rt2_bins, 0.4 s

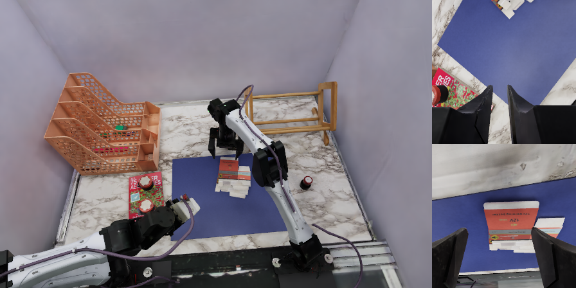R 416 -80 52, 3 0 -100, -16 -99 -1, 87. L 158 93 134, 63 -53 -56, -76 -57 -31, 20. Camera -127 -18 934, 56 -2 -83, -7 -100 -2

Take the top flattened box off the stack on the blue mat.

0 128 128 128 128 128 128 0 128 128 128 128 128 128 196
